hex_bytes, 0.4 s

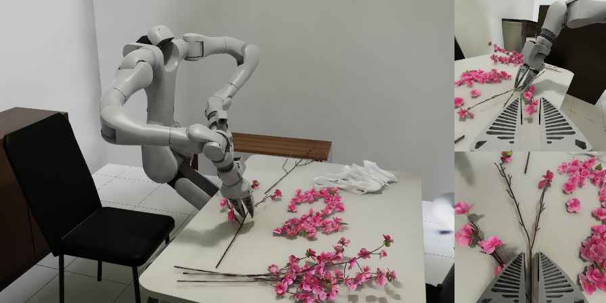R 74 801 1537, 32 90 30, 91 -20 -37, 25. L -10 670 1742, 15 40 -90, -97 -11 -21, 35. Camera 831, 0 34 94, 100 0 0

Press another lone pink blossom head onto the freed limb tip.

7FC7FF7938068027FCC89800800800800800800B3C
